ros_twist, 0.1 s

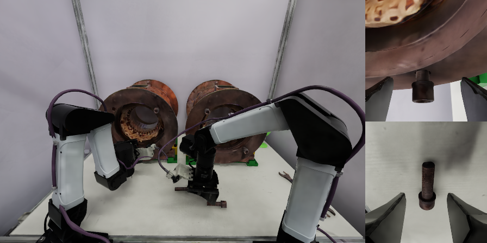R 170 -108 49, -1 5 -100, 100 1 -1, 45. L 354 306 109, 94 35 -5, 0 -14 -99, 73. Camera -238 -42 500, 93 8 -37, 9 -100 0

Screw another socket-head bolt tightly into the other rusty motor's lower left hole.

right_twist: {linear: {x: 0.000, y: 0.000, z: 0.000}, angular: {x: 0.00, y: 0.00, z: 0.00}}
right_gripper: {position: 0.044}
left_twist: {linear: {x: 0.008, y: -0.007, z: -0.011}, angular: {x: -0.12, y: 0.01, z: -0.03}}
left_gripper: {position: 0.074}
